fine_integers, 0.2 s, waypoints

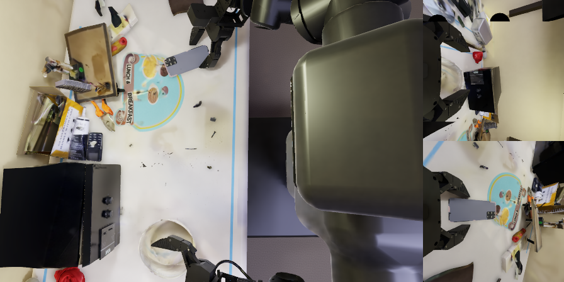R 258 -387 6, 47 19 -86, 38 -93 0, 85. L 374 242 140, 96 -12 -27, -12 -99 0, 108. Camera 209 43 788, 0 -17 -98, -100 0 0
25834,-38658,604,-28836,-5709,-7894,8470,37353,24207,13967,24370,-1479,18490,10780

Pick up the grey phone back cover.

25830,-38654,607,-28833,-5694,-7891,8242,37353,24207,13967,24370,-1479,18490,10780
